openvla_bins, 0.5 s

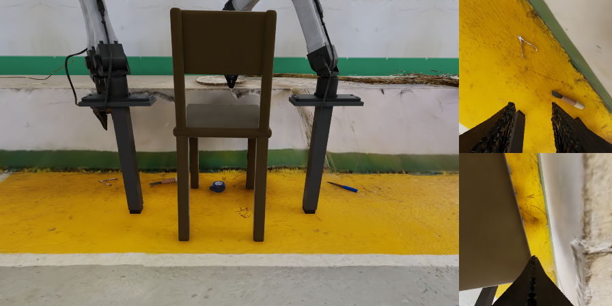R 8 -270 1059, -2 91 42, 15 -41 90, 0. L -465 -108 1042, -9 86 51, 65 -34 68, 40. Camera 585, 1 -92 -39

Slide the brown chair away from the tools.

120 159 140 126 116 122 0 117 224 155 124 83 109 110
